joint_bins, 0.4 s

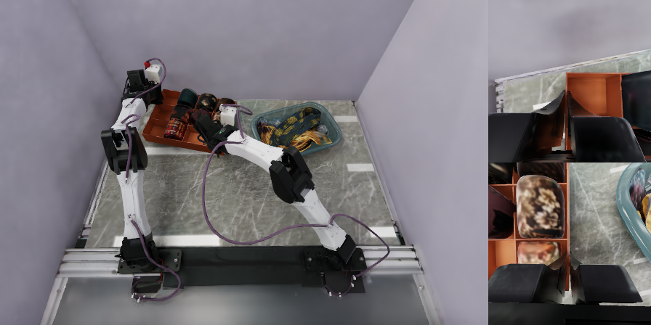R joints 48 143 125 -39 44 48, 454 67 76, 77 -17 -61, -22 -98 -1, 2. L joints 7 151 136 -18 15 11, 680 365 89, 83 -15 -54, -19 -98 -2, 3. Camera -119 10 858, 51 -2 -86, -1 -100 2

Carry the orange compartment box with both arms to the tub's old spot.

128 130 120 138 128 129 0 128 129 116 140 127 129 0
